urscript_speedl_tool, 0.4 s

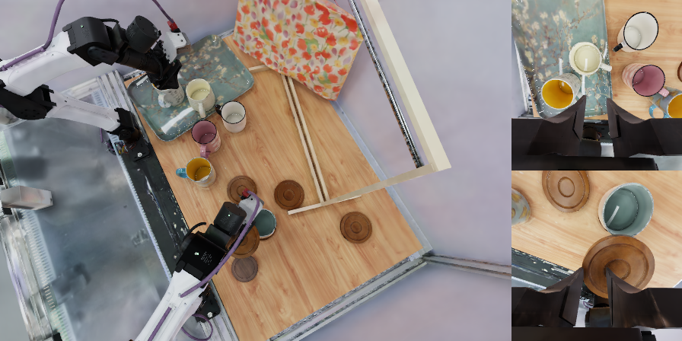R -65 755 1, 22 93 31, 79 1 -61, 36. L -244 688 445, 51 81 28, 47 1 -88, 35. Camera 931, 0 97 23, 100 0 0

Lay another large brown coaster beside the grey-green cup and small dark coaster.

speedl(in_tool([-0.049, -0.205, 0.079, 0.26, 0.15, -0.15]), a=5) # right
rq_move(255) # right
speedl(in_tool([0.000, 0.000, 0.000, 0.00, 0.00, 0.00]), a=5) # left
rq_move(158) # left
